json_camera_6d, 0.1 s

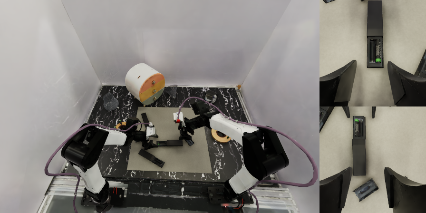R 113 150 798, -75 39 53, 1 -80 60, 60. L -19 208 835, 93 21 31, 2 80 -60, 56. Camera 817, -3 -62 -78
{"right": {"position": [0.113, 0.150, 0.798], "rotation": [-0.658, -0.452, -0.603, 0.007, -0.804, 0.595], "gripper": 0.060}, "left": {"position": [-0.019, 0.208, 0.835], "rotation": [0.377, -0.565, -0.734, 0.018, 0.797, -0.604], "gripper": 0.056}}

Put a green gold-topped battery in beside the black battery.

{"right": {"position": [0.159, 0.161, 0.806], "rotation": [-0.808, -0.361, -0.465, -0.013, -0.779, 0.627], "gripper": 0.054}, "left": {"position": [-0.016, 0.219, 0.842], "rotation": [0.387, -0.568, -0.726, 0.009, 0.790, -0.614], "gripper": 0.056}}
